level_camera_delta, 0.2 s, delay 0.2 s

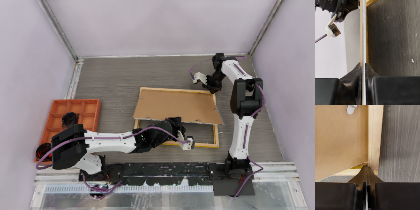R 287 919 607, -24 97 3, 8 -1 100, 0. L 80 792 374, 75 38 54, -7 86 -51, 6. Camera 954, -2 87 50, 100 2 0

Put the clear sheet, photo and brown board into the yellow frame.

R499501499498500501500 L502500499498500500515
